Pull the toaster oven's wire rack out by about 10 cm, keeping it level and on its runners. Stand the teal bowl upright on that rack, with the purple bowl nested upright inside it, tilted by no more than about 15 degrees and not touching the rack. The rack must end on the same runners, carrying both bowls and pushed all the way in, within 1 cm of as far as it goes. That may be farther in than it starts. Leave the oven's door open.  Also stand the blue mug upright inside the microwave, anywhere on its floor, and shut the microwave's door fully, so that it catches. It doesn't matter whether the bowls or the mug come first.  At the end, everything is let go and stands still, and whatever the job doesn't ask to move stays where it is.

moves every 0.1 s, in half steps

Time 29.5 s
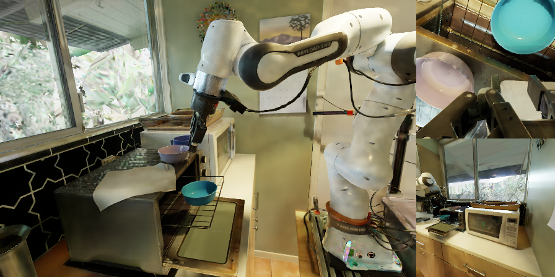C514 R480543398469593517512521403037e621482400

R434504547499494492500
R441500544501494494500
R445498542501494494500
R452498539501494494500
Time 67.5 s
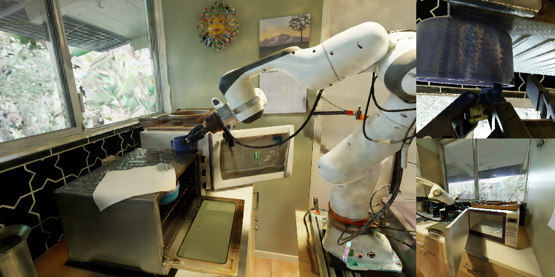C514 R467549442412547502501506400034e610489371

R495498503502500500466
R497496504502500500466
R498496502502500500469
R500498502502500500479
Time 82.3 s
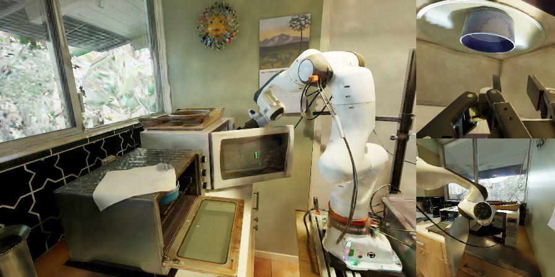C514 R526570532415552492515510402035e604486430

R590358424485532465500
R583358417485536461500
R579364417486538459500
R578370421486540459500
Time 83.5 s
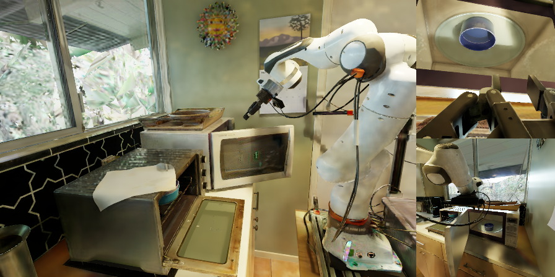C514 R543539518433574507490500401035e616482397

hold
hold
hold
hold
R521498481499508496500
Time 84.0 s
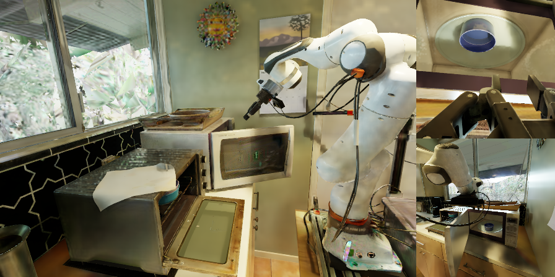C514 R543540518434574507489500401035e616482397

R542498462497518493500
R561498442496526489500
R571494428496530489500
R572494422498532490500
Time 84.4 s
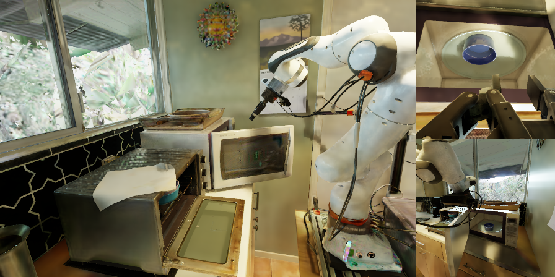C514 R552540512439579512477497403035e617484387

R575496418498532490500
R575500418498534488500
R575502420496532487500
R573504418496532489500
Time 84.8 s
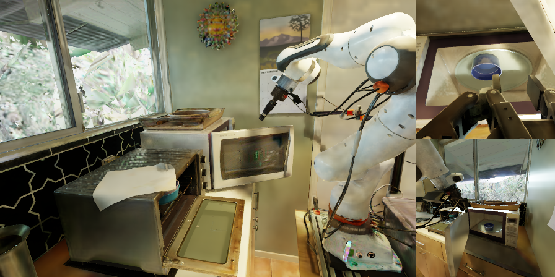C514 R563539502448583520461497408035e617490371

R573502418496532489500
R573502420496532489500
R573502420496532489500
R572502422496532489500
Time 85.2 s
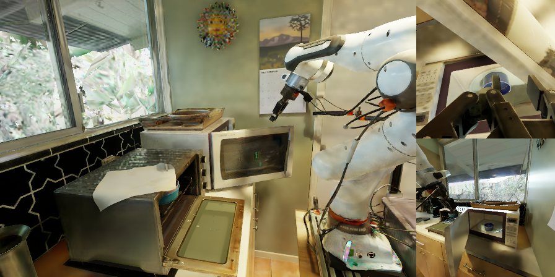C514 R574539492458587525445498416035e614498357

R570502423496532489500
R565522429496530489500
R558542434496528489500
R549554443497522492500
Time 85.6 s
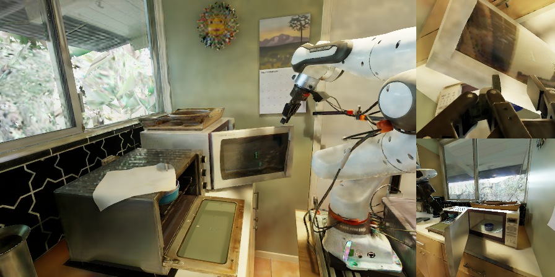C514 R584542483468590528433499426035e609507347

R529570466499514496500
R512582488500506500500
R500574502
R490552527
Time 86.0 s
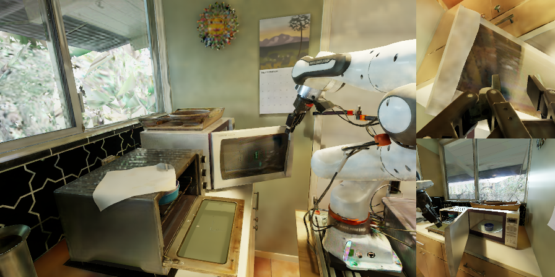C514 R588553480472592528429500430035e606512342

R481526546
R471506571503492505500
R463500587501488506500
R455496600501482508500
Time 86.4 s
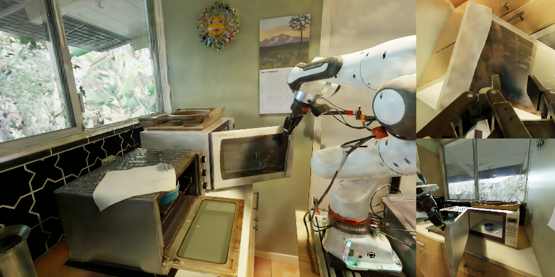C514 R588557486474591531428503431035e606508346

R447494609499478508500
R445492613497476508500
R450490590497480508500
R446490589499480510500
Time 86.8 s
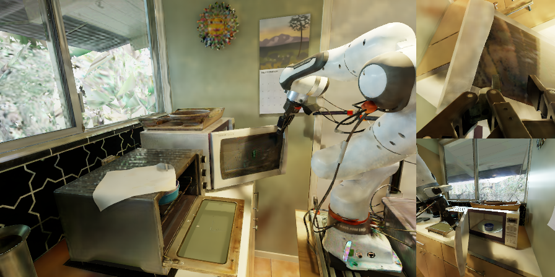C514 R584557500472592528432502426035e607495361

R442490590501480510500
R435490598501478508500
R444490581501482508500
R439492584501480508500
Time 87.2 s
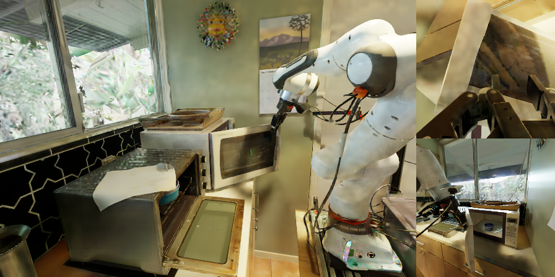C514 R579557511471592526437502422035e607488374

R434492587501480508500
R427490594501478508500
R436492579501482508500
R431492581501482508500
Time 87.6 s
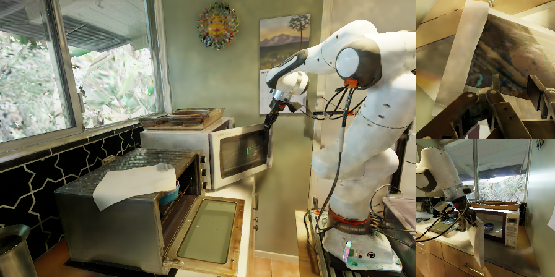C514 R572557520469592524442502418035e607484386

R425494582501480508500
R418492589501480508500
R430492575501482508500
R426494574501482508500
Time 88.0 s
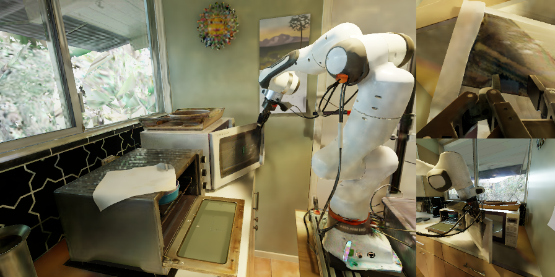C514 R564557529467592521447501415035e606482398

R422494575501480508500
R413494580503480507500
R428494566503482507500
R424496566501482506500
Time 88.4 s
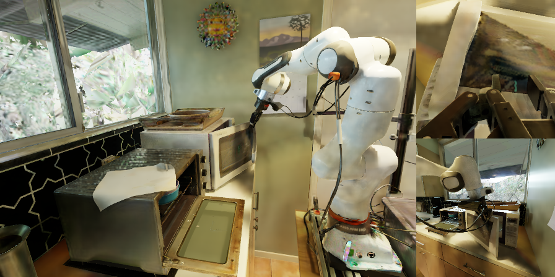C514 R555556537464591519452500412035e605482409

R420498565501482504500
R411496570502480502500
R427498558502482502500
R421498557502482502500
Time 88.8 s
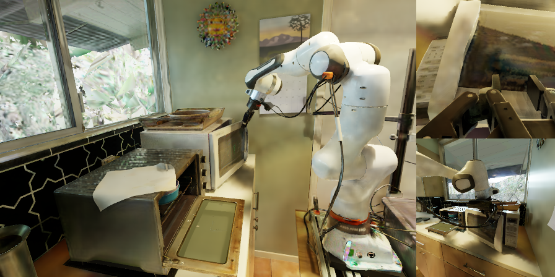C514 R545556544462591517459500409035e604483419

R417498554500484502500
R409498555500482502500
R405498553500484502500
R408500547498486502500
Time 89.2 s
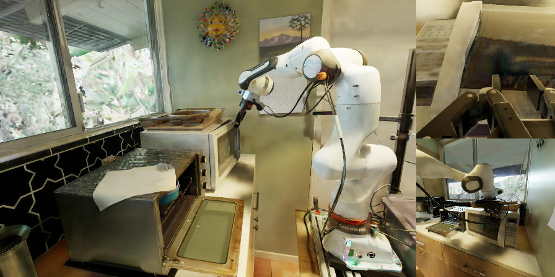C514 R535557550462591515465501406035e602485428

R428498538497490504500
R441494528499492506500
R480482513499496504500
R520472499
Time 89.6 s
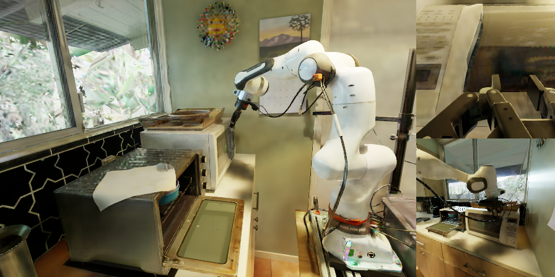C514 R530556553461591514468501405035e601487432

R553444486498498502522
R575418475498498502522
R580392467498496502540
R576376463499494504540
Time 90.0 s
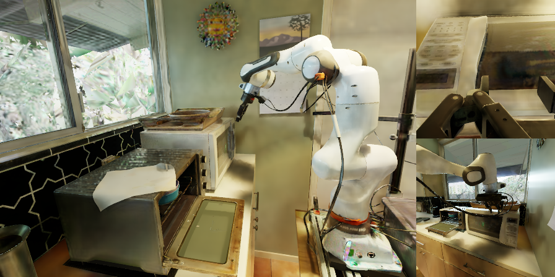C514 R541545552463592514465501406062e603485428

R547408469499492506532
R519444479499492506523
R498480488499492506513
R489498494497492506500
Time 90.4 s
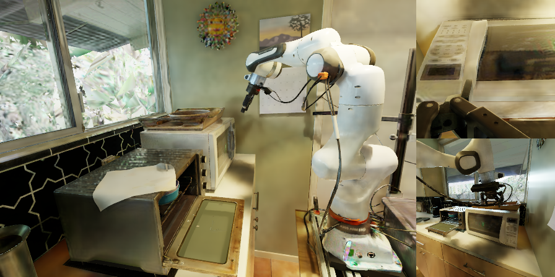C514 R546536549463592515465502406089e604484423

R488502496497492508500
R488502496497492508500
R490500499499492506500
R494500501499496504500
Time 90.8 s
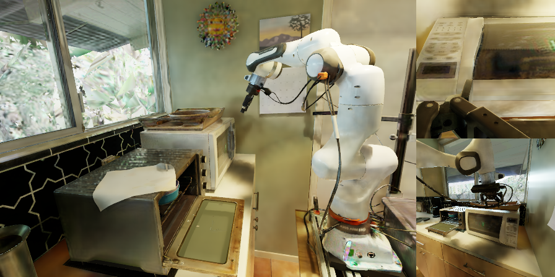C514 R545536548461591513468500405089e604484424

R496498501
R496496501
R496496501
R498496502
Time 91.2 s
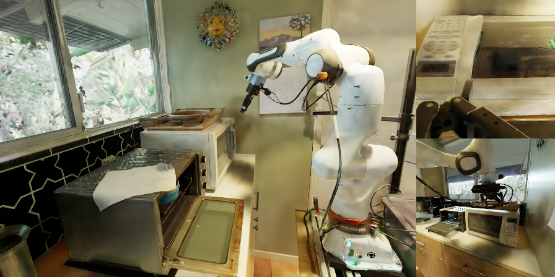C514 R545536548460591513469500405089e604484424

hold
hold
hold
hold
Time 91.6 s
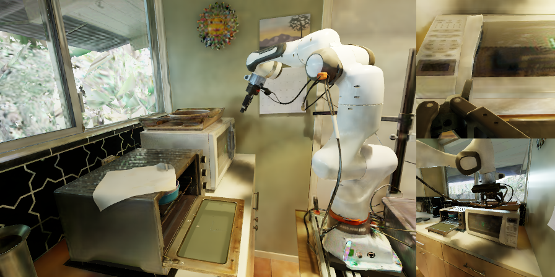C514 R545536548460591513469500405089e604484424

hold
hold
hold
hold
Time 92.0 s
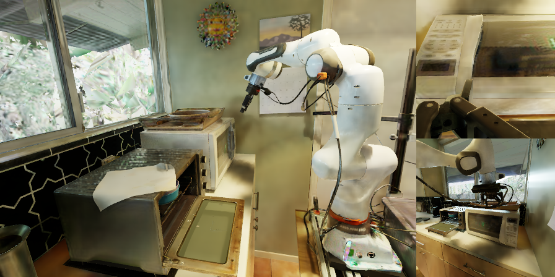C514 R545536548460591513469500405089e604484424

hold
hold
hold
hold
